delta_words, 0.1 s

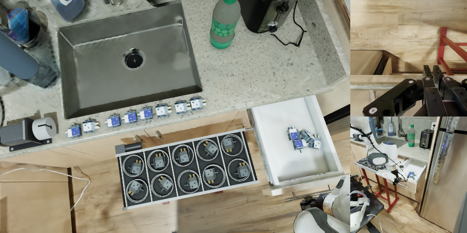R 416 940 -63, 0 100 5, -98 0 -20, 10. Camera 850, -6 97 26, 100 6 0

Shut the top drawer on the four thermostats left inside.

R left 18 down 6 away 89 tipaway 5 tipleft 1 close 1
